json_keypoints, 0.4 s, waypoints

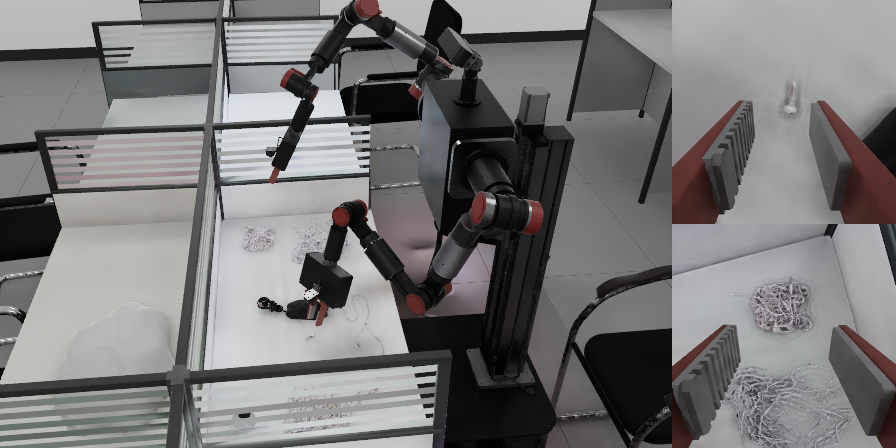R 495 -216 246, 40 -10 -91, -26 -97 -1, 46. L 413 232 70, 26 19 -95, 56 -83 -1, 28. Camera 500 1558 1275, -9 -82 -56, -99 11 0
{"right": {"points": [447.9, -204.2, 356.0, 504.0, -184.0, 246.8, 486.9, -247.5, 246.1]}, "left": {"points": [381.7, 209.1, 183.6, 426.6, 211.7, 69.8, 399.8, 251.6, 70.3]}}

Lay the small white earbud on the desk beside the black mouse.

{"right": {"points": [448.1, -204.3, 355.9, 504.3, -184.0, 246.7, 487.0, -247.9, 245.9]}, "left": {"points": [339.5, 204.1, 253.6, 392.3, 179.8, 140.5, 362.2, 258.7, 141.0]}}
